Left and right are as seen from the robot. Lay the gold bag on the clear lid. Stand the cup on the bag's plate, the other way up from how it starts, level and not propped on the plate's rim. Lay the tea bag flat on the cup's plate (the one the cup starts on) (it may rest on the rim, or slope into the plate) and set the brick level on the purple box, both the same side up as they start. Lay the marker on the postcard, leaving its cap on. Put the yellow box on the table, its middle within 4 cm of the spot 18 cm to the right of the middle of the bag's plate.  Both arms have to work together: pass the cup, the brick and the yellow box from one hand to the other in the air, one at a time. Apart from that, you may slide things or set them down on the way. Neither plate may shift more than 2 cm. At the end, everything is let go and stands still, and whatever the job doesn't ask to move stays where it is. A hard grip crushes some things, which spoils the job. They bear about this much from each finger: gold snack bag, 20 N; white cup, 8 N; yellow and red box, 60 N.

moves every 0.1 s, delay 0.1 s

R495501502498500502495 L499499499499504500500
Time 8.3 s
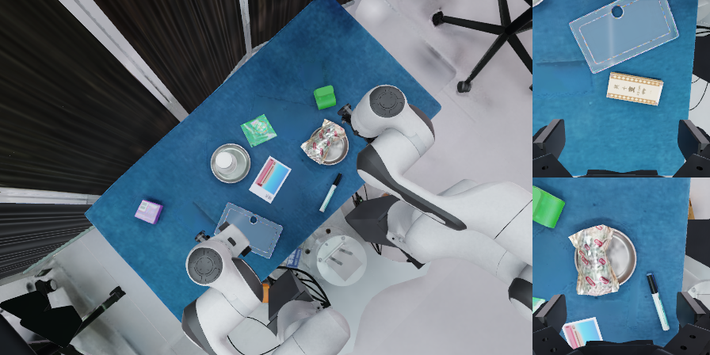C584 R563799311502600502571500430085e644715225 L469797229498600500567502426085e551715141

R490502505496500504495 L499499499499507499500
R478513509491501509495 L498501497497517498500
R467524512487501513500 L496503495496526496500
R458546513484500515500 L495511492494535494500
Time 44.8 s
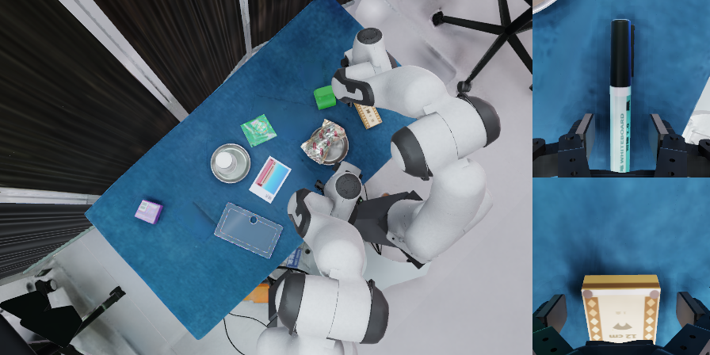C584 R583871355513595473591499542085e593723293 L555871273500600500589500454042e533718208

R481459500497503500500 L499496500500500500460
R470448501496505499500 L499496498500500500460
R450449504495508498500 L499496498500500500461
R435455507493509497500 L499496497500500500475
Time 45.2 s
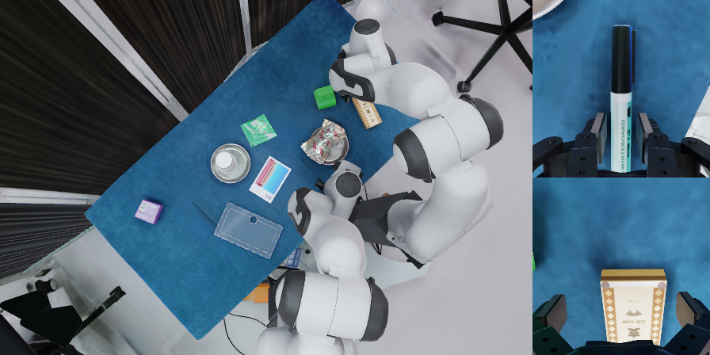C584 R576861357512594468592501539085e593723292 L555871274500600500589500454015e533718209

R429476507493510496500 L499496497500500500485
R430495509492510495500 L499496497500500500485
R447514509494508494500 L499496497500500500485
R463524508494507494500 L499495497
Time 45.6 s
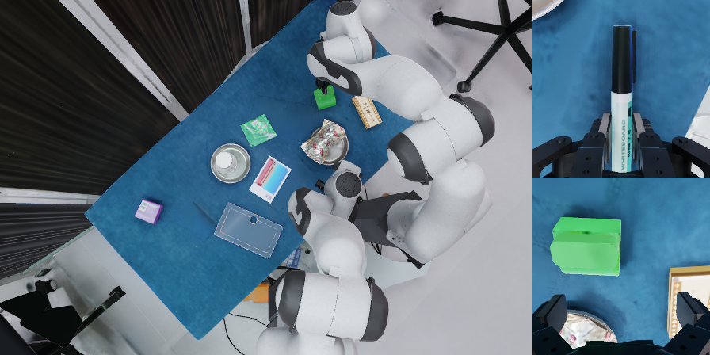C584 R555854359510592461595503532085e589726294 L555871274500600500589500454015e533718209

R481521506496505495500 L499492497
R492512504497504496500 L499488497
R498501502499504497500 L497476497
R499492500500504497500 L496466497
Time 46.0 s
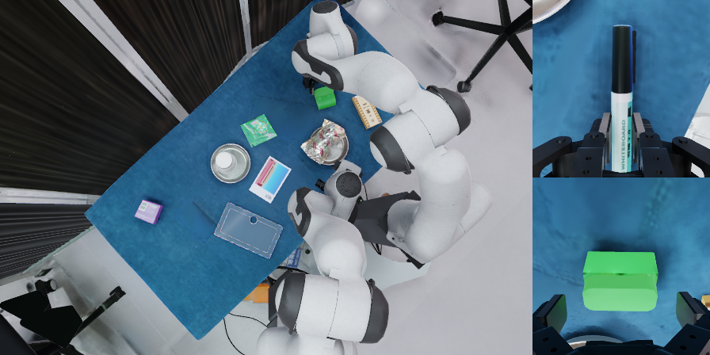C584 R550862361512590458595502531085e583733299 L554869274500600500589500454015e533716206

R500489499500504498500 L487451498499497499490
R501489498500503498500 L478439499499496499490
R502490497500503498500 L459437502500493499490
R502491497500503498500 L445438505500491499490
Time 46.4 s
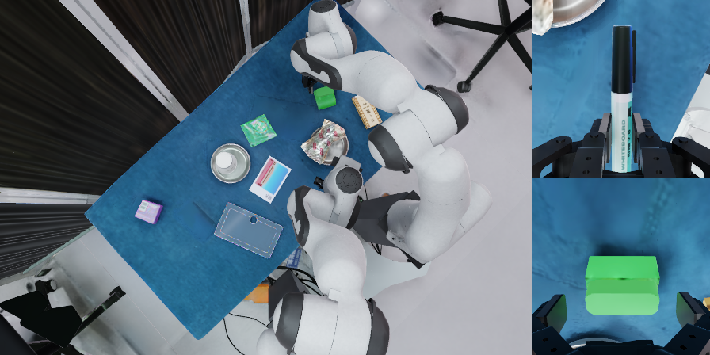C584 R549862361512590458596501529085e583733300 L549855276499600499591501458015e531712196

R502492497 L430455507501489498490
R501494497 L421471509500488498490
R501496497 L419497511500488497490
R500499497 L422516513499488497490
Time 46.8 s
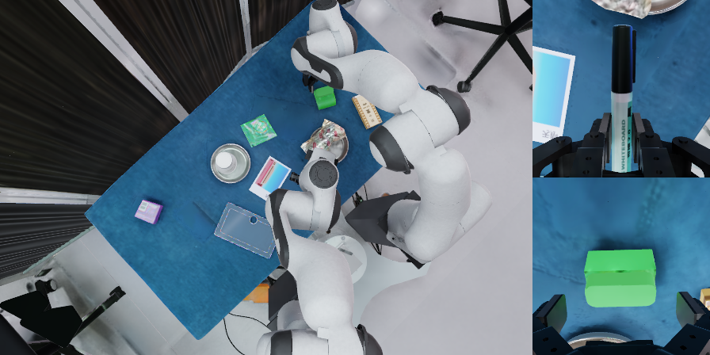C584 R549859361512590458596500527085e583733299 L526842279498600501596502470015e527708186

R501501497 L434536515499490497490
R502502497 L445550519499491497490
R502502498 L463558520499494497490
R502501500 L476560519499495497490
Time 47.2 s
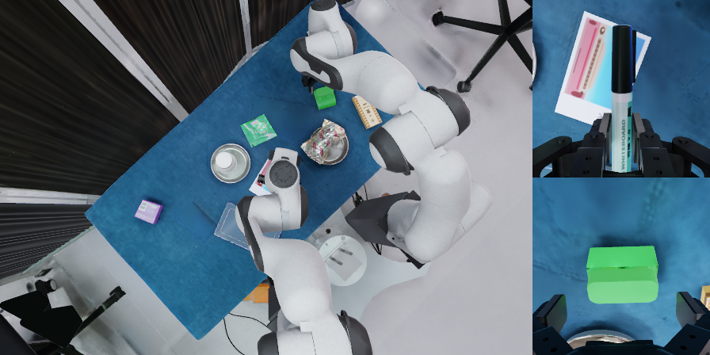C584 R549859360512590457596500527085e583732299 L506849280498600501598502482015e522710192

L488550518499498498490
L494538516
L497524514
L498514512
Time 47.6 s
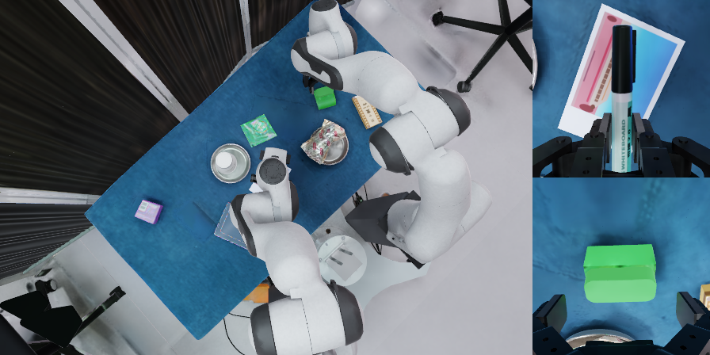C584 R550859360512590457596500527085e583732298 L503860281499600499599501484015e520714202

L499509510
L499507509
L499508509
L499508508
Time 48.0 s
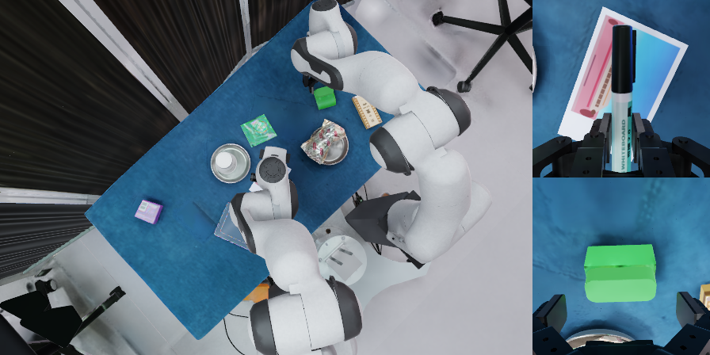C584 R550859360512590458596500527085e583732298 L503860282499600500599501484015e520715203

L499508508
L499508506
L499507504
L500504502
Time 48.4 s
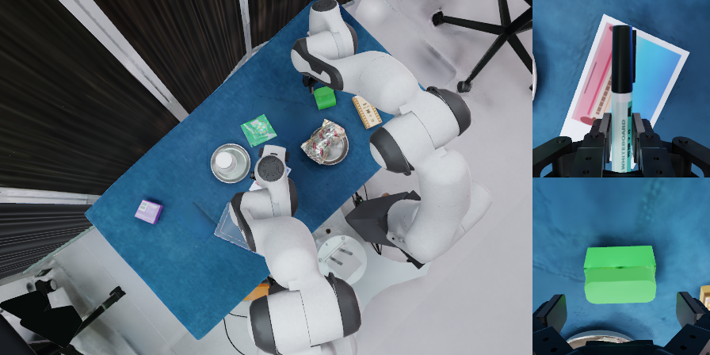C584 R550859361512590458596500527085e583732298 L503862284500600500599500483015e519716205

hold
L500498499
L500497499
L500497499
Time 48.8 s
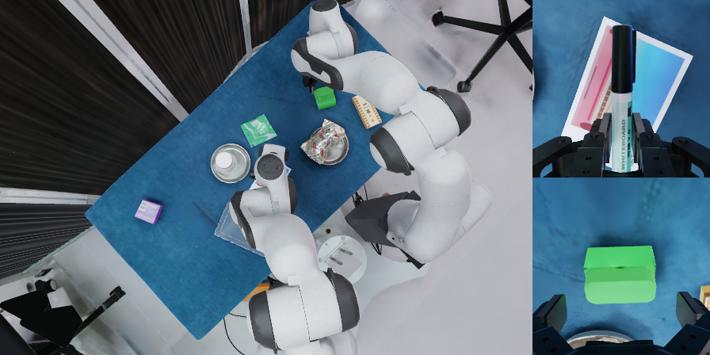C584 R549859360512590458596500527085e583732298 L503863284500600500599500483015e519717207

L500497498
L501497498
L501497498
L501497498
L501497498
R500502501 L501498498
R500503501 L501498498
R500507501 L501503498
R500511501 L500507498
R500515501 L500512498
R500519502 L500517498
R500522503 L500520499
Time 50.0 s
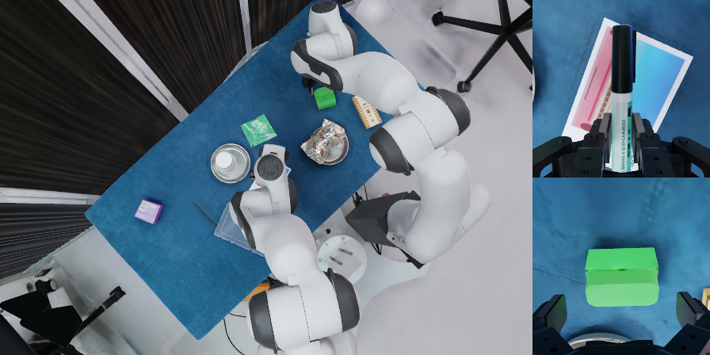C584 R549861360512590459596500527085e582733299 L503863284500600501599500483015e519717207

R500523503 L500522500499499500490
R500522503 L499521500
R499521503 L499520501
R499517504 L499516502
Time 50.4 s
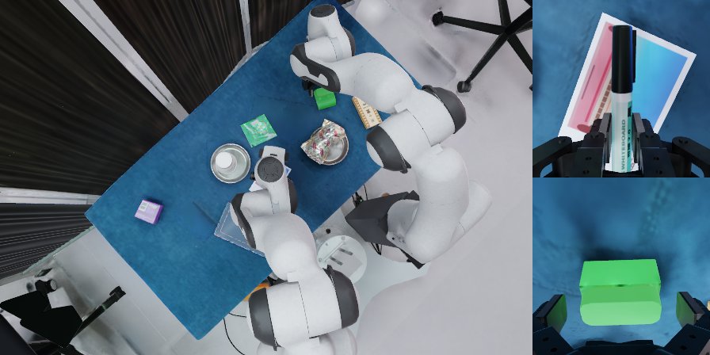C584 R550866360513590459596499527085e581735300 L503866283500600500599500484015e519718208

R498515504 L499513503
R498511504 L500511503
R497508504 L500511503
R497506504 L500511503
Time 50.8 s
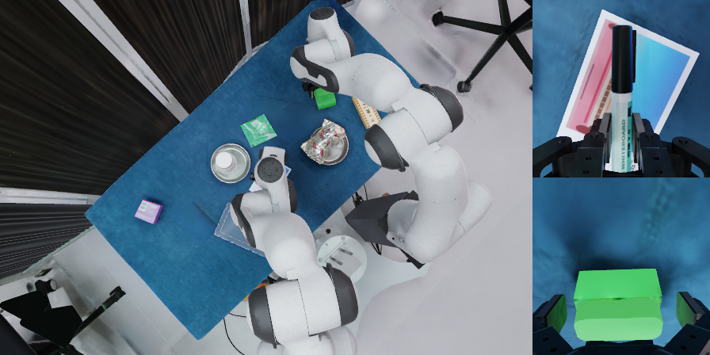C584 R550869360513590459596498528085e581736301 L503867283500600500599500484015e519718209

R496505504 L499510503
R497505504 L499508503500500500527
R497505504 L499505504500500500527
R497504504 L499501503500500500527
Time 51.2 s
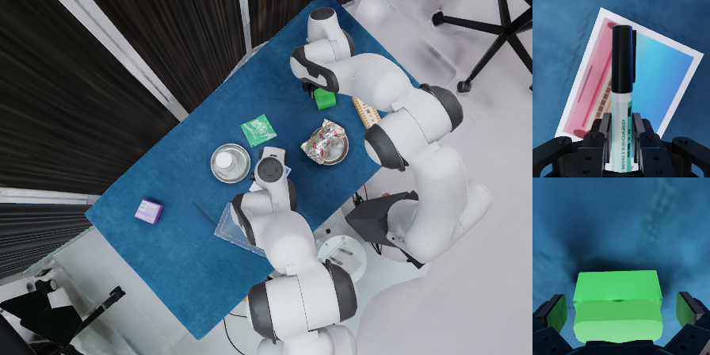C584 R550869360513590458596499528085e581736302 L503870284500600500599500484025e518719211

R497503503 L500498502500500500517
R498501502 L500494500500500499505
L500491499
R499498499499499500460 L501482498
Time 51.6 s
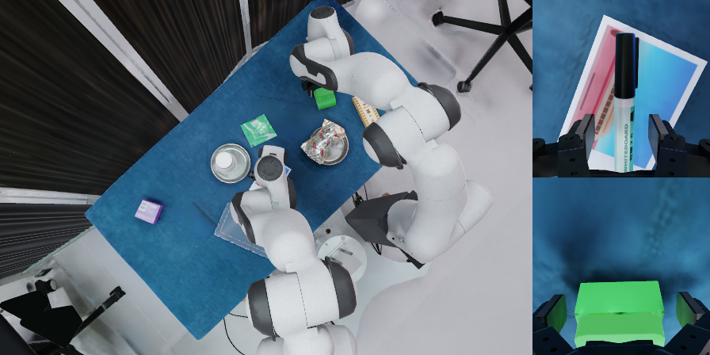C584 R549871361512590458596500527085e580738302 L503870285500600501599500484042e518720212

R500498498499499500460 L501473497
R501498498499499500460 L500456500501502499500
R501498497499500499460 L499441502502503498500
R502498497499500499460 L496426512507506497500
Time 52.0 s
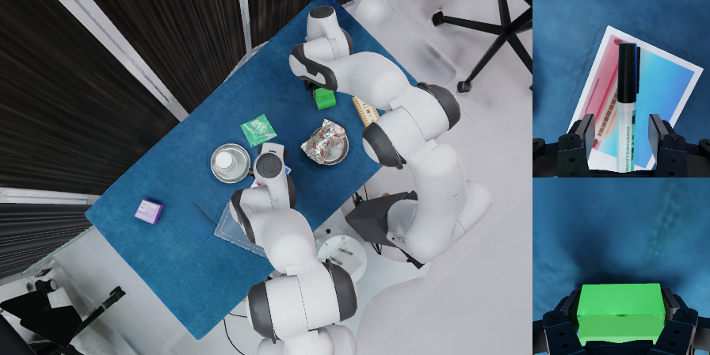C584 R549871361512590458596500528058e580738303 L502864288501600501599499484042e519718208

R502498498499500499460 L494417519510509495500
R501498499500500500460 L490418532515513494540
L488424541519516493540
R501496500 L490442551521517493540
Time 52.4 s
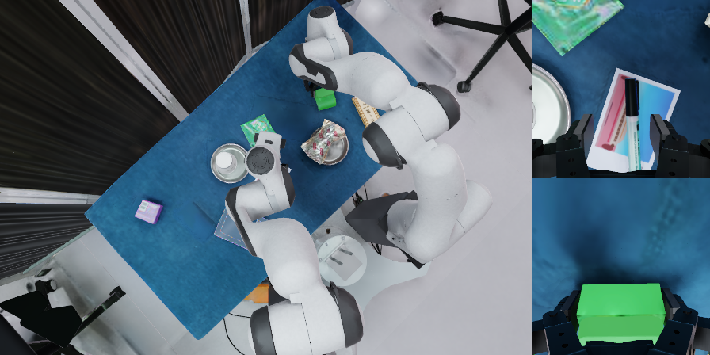C584 R549870361512590457596500528058e580738303 L500842299508598516596497474056e520713200

R501494500 L493459558521518493529
R499485500 L499480556518516495518
R498476499501502500490 L503495555515513496506
R489462495501507500490 L504507543510509498500
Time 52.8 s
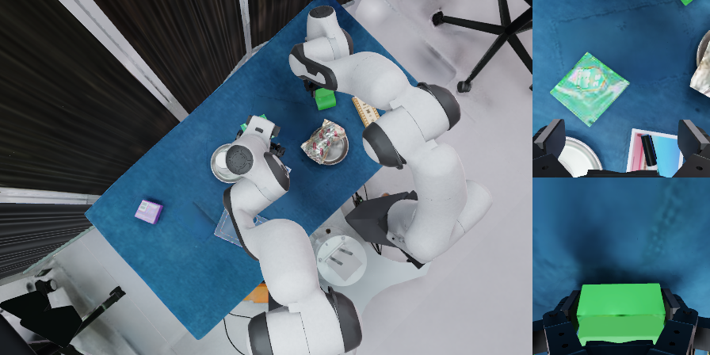C584 R549869361512590457596500528058e581737302 L499830316518592535591498458085e519714200

R480451491502512500490 L504512532506506499500
R463445483503522499490 L502510519503503500500
R448443476503529499490 L500504510
R435452465502536499490 L499498504
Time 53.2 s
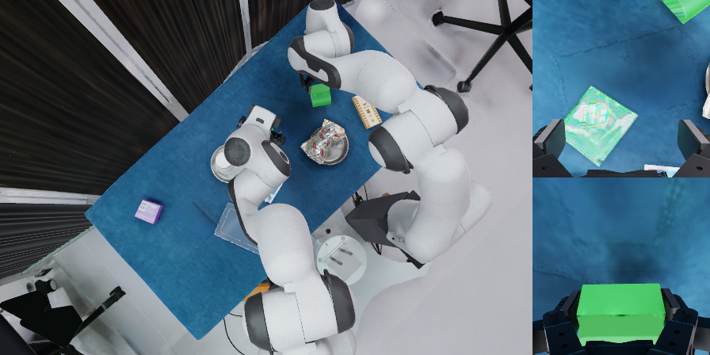C584 R540856360504590457599501511058e583732298 L501834324520590537589499454085e517717206

R430462458501540499490 L499495501
R434476451500539498490 L499494500
R439487450500537498490 L499495499
R453495454500530499490 L500496498
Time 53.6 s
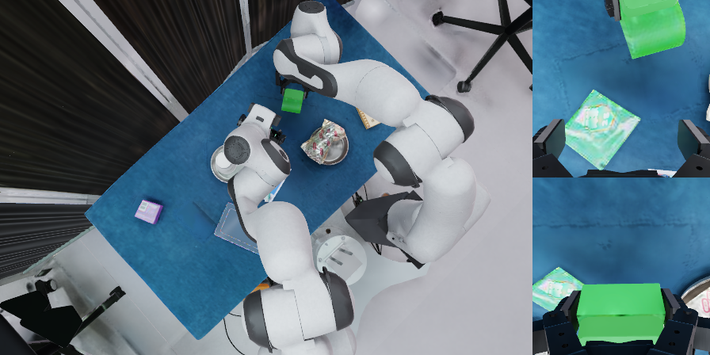C584 R517845348488590458597501474058e583726290 L500834324521590538589499454085e516717207

R465498459500524499490 L501497497
R482499470501516499490 L501498497
R492499480501512499490 L501498497
R500498489502508499490 L501498497
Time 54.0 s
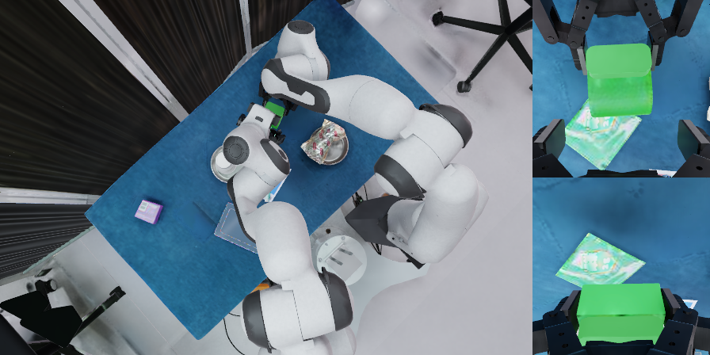C584 R506845338482589459591499458058e582724286 L500834325521590538589499453085e516717207

R503498494502506500490 L501498497
R503498496502505500490 L501498497
R503498496502504500490 L501499497
R503498496502504500490 L501500497
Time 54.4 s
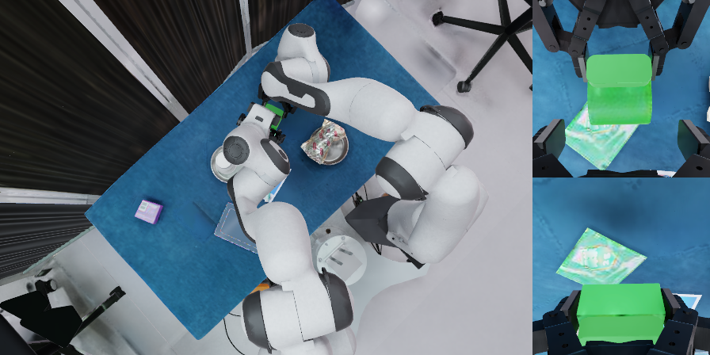C584 R506845337481589459590499456058e582724285 L500833325521590539589500453085e516717207

R503498496502504499490 L501501497
R503498495502503499490 L501501497
R502498495 L501501498
R500499497
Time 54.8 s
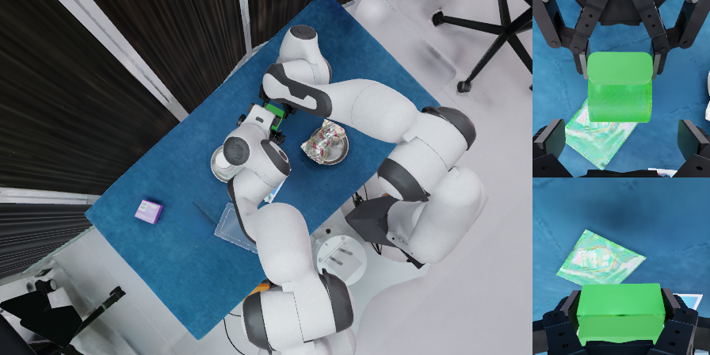C584 R507845337480590461589500454058e583723284 L500833324521590538589499453085e516717206

hold
hold
R500502503
R501502503
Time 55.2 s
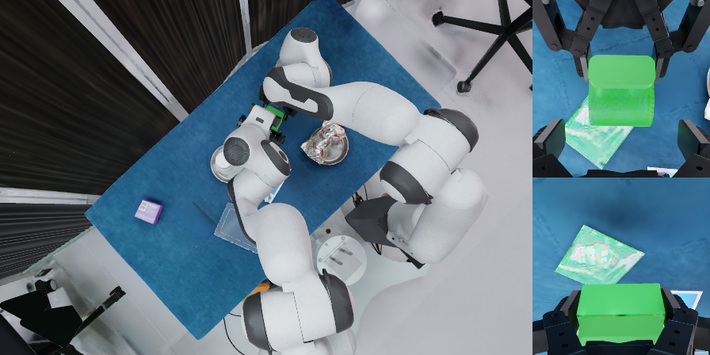C584 R507844336480590461588500453058e584722283 L500833324521590538588499453085e516717206

R500502503
R500502502
R499502501
R499502501
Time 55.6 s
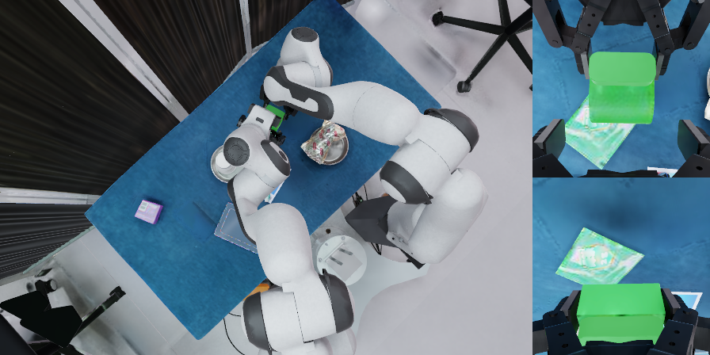C584 R507844336480590461588500453058e584722283 L500833324521590538588499453085e516717206

R499502501
R499502501
R500502502
R500502502
R499501502
R499500502
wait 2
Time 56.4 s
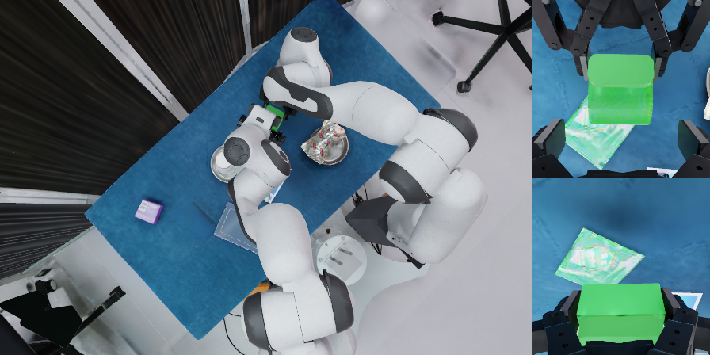C584 R507845336480590462588500453058e583722283 L501833324521590538588499453085e516717206

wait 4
L499502502
R501500499 L499504503
L500508504
L501513506501501500500
L502519509
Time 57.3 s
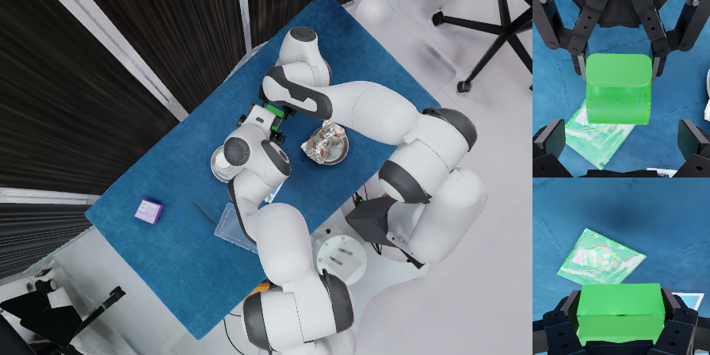C584 R507845336480590461588500453058e583722283 L501833324521590539589499454085e516717207

L502525511
L503529512
L503530514
L503528515
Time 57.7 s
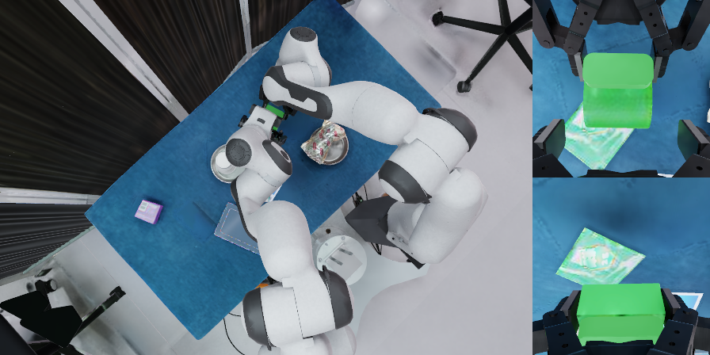C584 R507845336480590461588500453058e583722283 L502838324520590539589500454085e516718209

L503525517
L502521517
L501517516
L500513514
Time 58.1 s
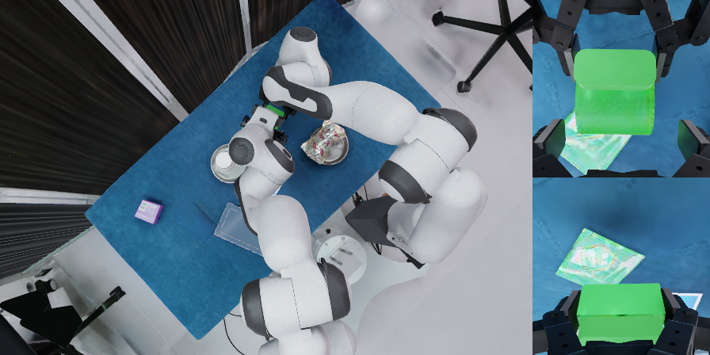C584 R507845336480590461588500453058e583722283 L503842326520590539589500454085e515720212

L499510512
L499509511
L499508510
L499508509
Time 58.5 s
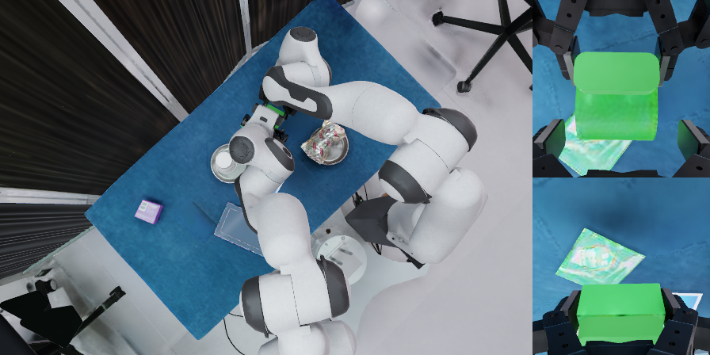C584 R507845336480590461589500453058e583722283 L503843327521590539588500453085e515722214

L499507507
L499505504
L499501502
L499498499500500500460
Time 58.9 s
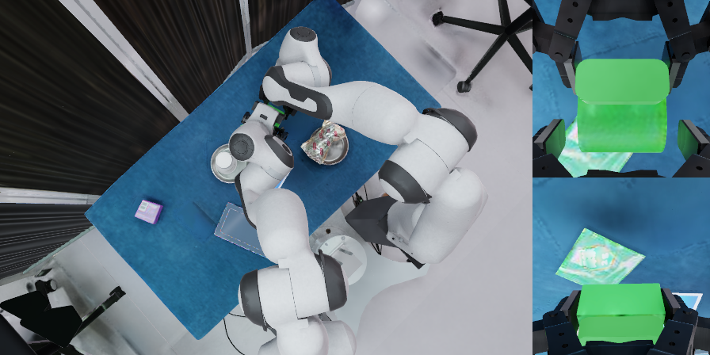C584 R507845336480590461589500453058e583722283 L503846329521590539588500453085e514723216

L499497498500500500460
L500497497500500500460
L500497497500500500460
L499497497500500500460
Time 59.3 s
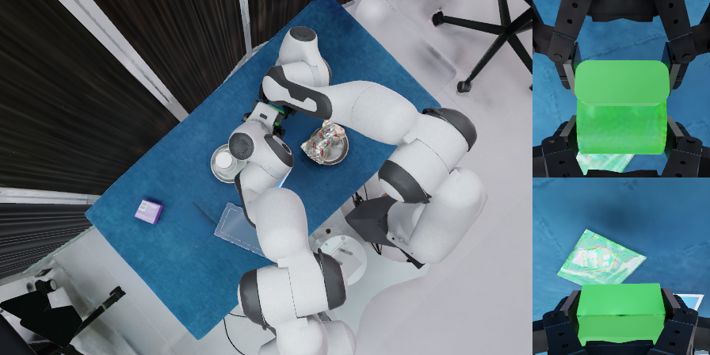C584 R507845337480590462588500453058e583722283 L503845330521590539588500453058e514723216

L499497497500500500460
R501500499499500500527 L499497497500500500460
R501501499499500500527 L499497497
R502498500499500500527 L499497497
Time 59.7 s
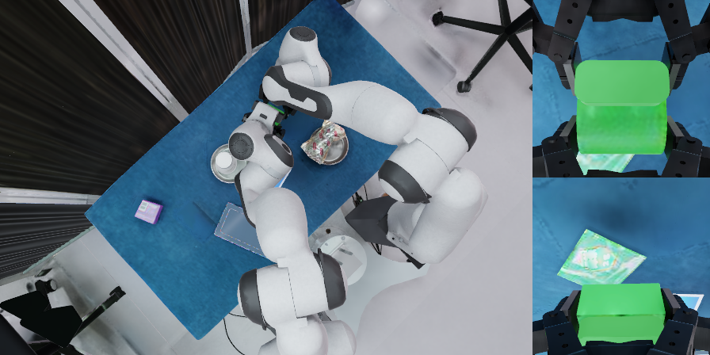C584 R507845337480590461589500454065e583722283 L503845330521590539588500453058e514723216

R502495502500500501520 L499498497
R503488507500500501508 L501498496
R504481511 L503498496
R510472517501501500500 L497493489
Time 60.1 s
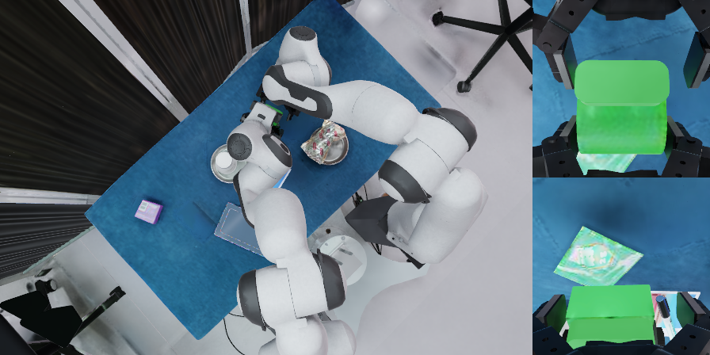C584 R507843336481590460589499454085e584722284 L501845330521589539588500453058e514723215

R515466522503502500500 L490489482
R530470520506505497500 L473483467
R543475515509508495500 L460478455
R558490497513513492493 L445478444
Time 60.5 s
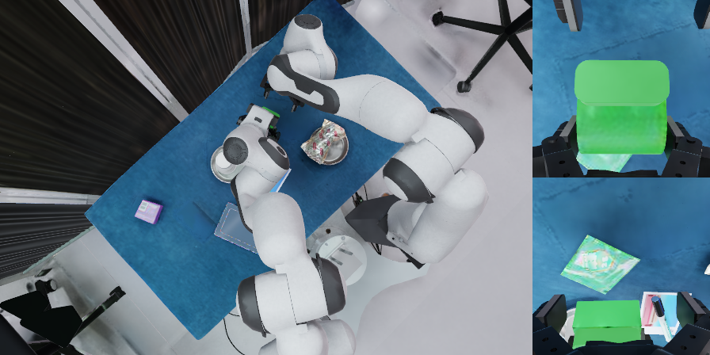C584 R513836344483591464589499454085e588719282 L496842325521589540588501453058e513720211

R569503480516516490493 L437480438
R572518460519517490494 L432485437
R572526444520517491500 L432490439
R563534439518515494500 L433496442
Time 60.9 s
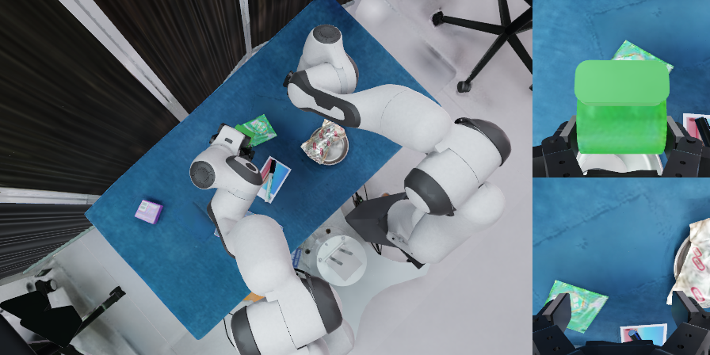C584 R533841340491598480581496442078e597713274 L473836307520590540588501453058e510715201

R556539441517514496500 L433499446
R543538453514512498500 L433503448
R533536466511510499500 L432505450
R519526479508507501500 L431507451
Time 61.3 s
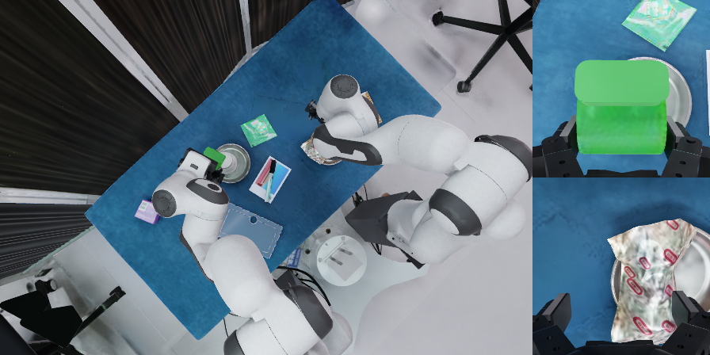C584 R548854324496600494575499434078e604709267 L452836290520590540588501453058e506714195

R509517489506505502500 L428508454
R502508497505504502500 L425512457
R498504500504504502500 L422518459
R496502501503504501500 L421527461497501499490
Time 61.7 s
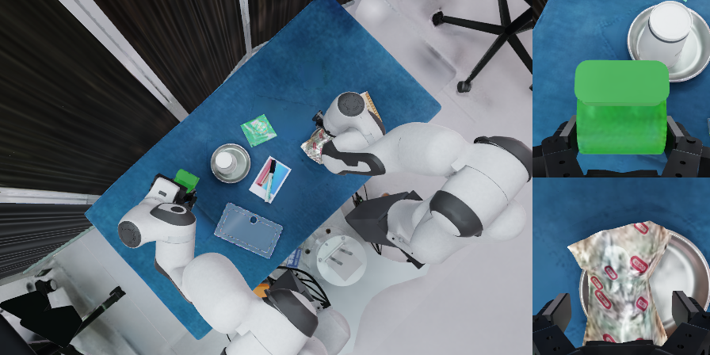C584 R551858321496600497574501433078e604709267 L431836273520589542589502454058e499715193

R496502501503504501500 L420534461496501499490
R496502501503504501500 L424539464496502499490
R496502501503504501500 L428542466496502499490e445538514
R497503500502503501500 L440541473496502499490e451536512
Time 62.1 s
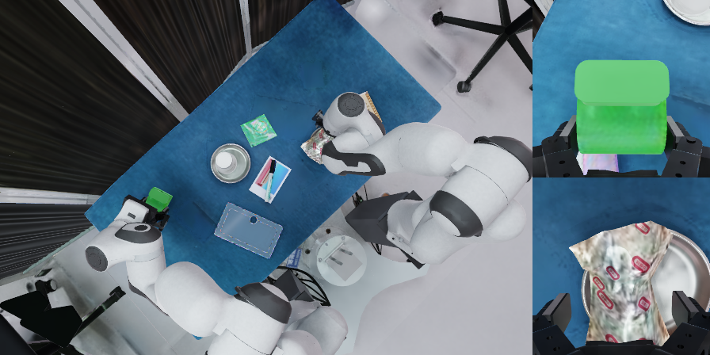C584 R550857322496600498573502431078e604709267 L410842260520588542589502455058e489721194

R499503499 L451539479496502499490
R501502499 L466531488496503499490
L477524495496503499490
L487517500496503499490
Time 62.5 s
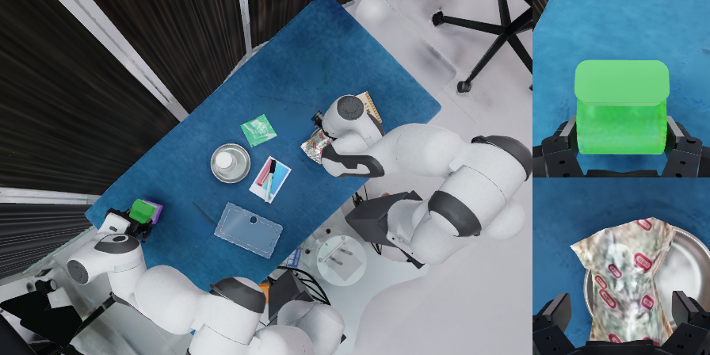C584 R550858321495600499572503430078e603709267 L399850254520589542589502455058e480727195

L492512502496503499490
L494510501496503499490
L494510499496503499490
L494510498496502499490
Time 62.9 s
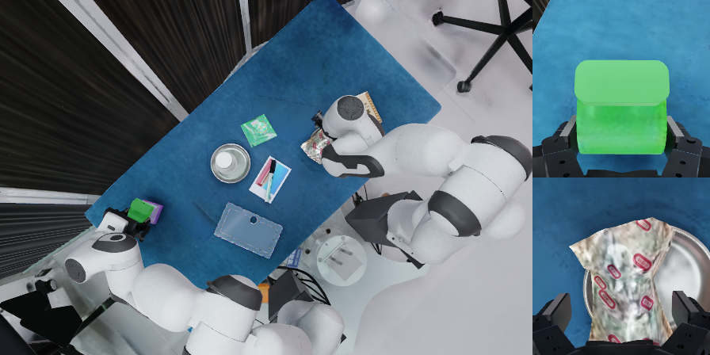C584 R550858321495600499572503430078e603709267 L398850255520588542589502454058e478728196

L494511498496502499490
L494510499496501499490
L495508499
L497505500
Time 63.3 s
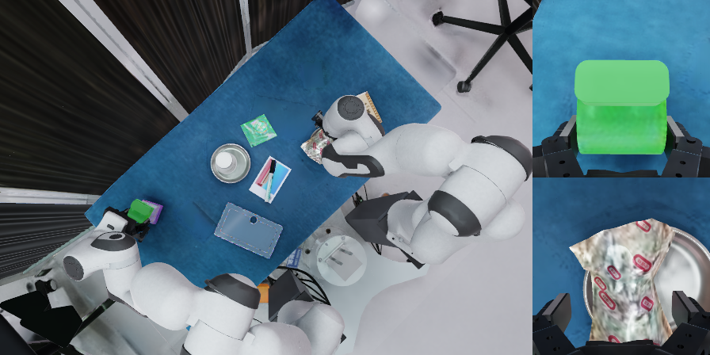C584 R550858322495600499571503430078e603709267 L397853254521590539588500452058e477730197

L499501500
hold
L501497500
L502497499
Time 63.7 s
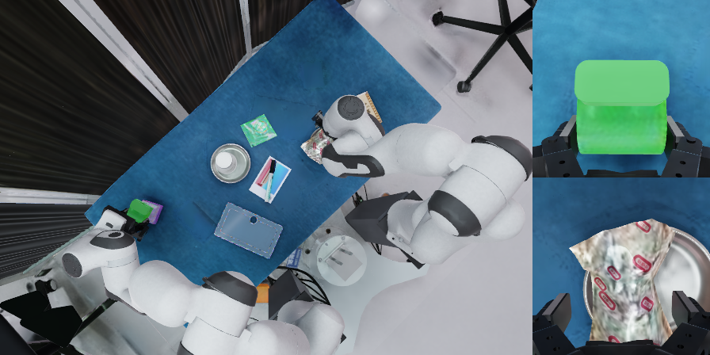C584 R550858322495600499571503430078e603709267 L396854255522590538588499453058e476731197

L502497499
L502497499
L502497499
L502497499
L502497499
L502497499
R499501500 L503499499
R499502500 L503500500500501500490
R499507499 L505504501500502500490
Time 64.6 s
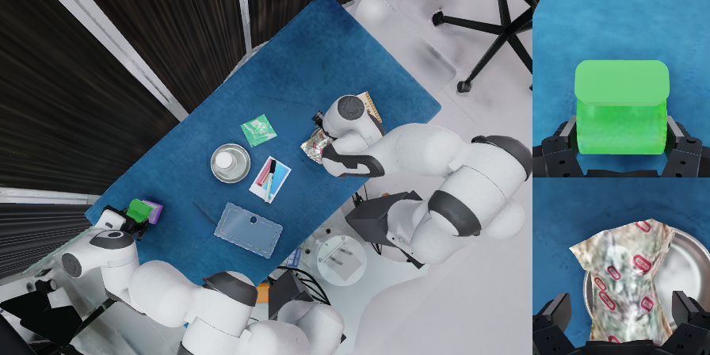C584 R550858322495600499571503430078e603709267 L396853255522590538588499453058e476731197

R499512499 L506508502500503500490
R499518499 L507513503500504501490
R499524499 L508518504500505501490
R499527499 L507522504501505501490
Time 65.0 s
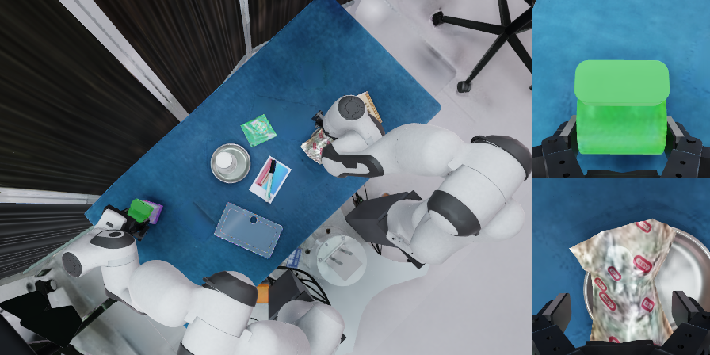C584 R550859322494600499571504430078e602710268 L398854255523590538588498452058e476731198

R499529499 L505525504501505501490
R499526499 L502526503501504502490
R499522501 L499525503501503502490
R498517502 L497521504501502502490
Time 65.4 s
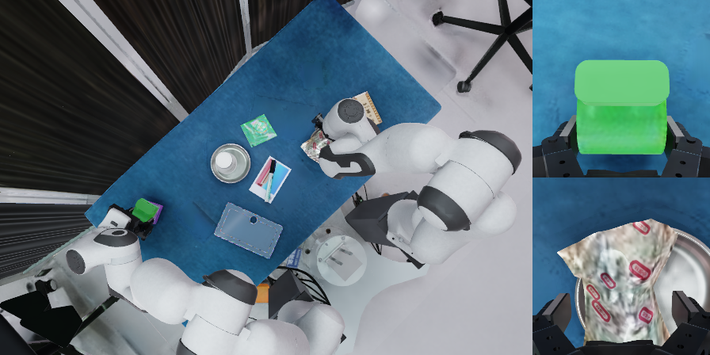C584 R551865321495600499571503430078e598711270 L400858255525590536586497449058e476732198

R497513503 L496517504501502502490
R497510504 L495514505502501503490
R497509504 L494512505502501503490
R497508504 L495511505502501503527
